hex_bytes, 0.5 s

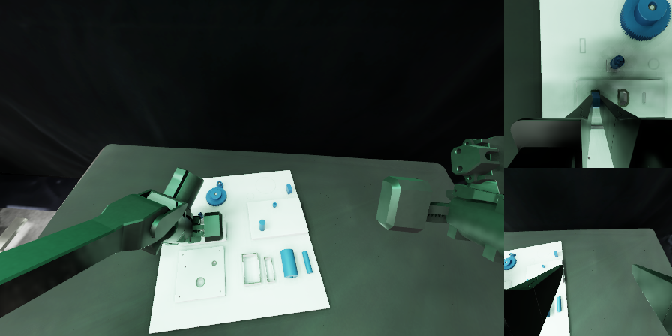R 253 275 173, 6 66 75, 99 2 -10, 86. L -165 524 216, -4 95 32, 99 0 10, 6. Camera 558, -1 78 63, 100 1 0

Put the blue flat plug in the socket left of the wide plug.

80080080080080080000B80A80580C7FE8157F4FFF
